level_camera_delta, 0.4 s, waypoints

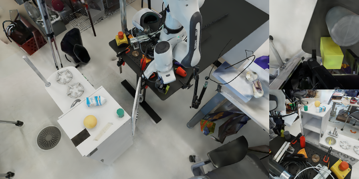R 188 938 482, 18 98 -11, 50 0 87, 56. Camera 1535, 0 89 45, 100 0 0

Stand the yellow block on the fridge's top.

R501500501500500500460
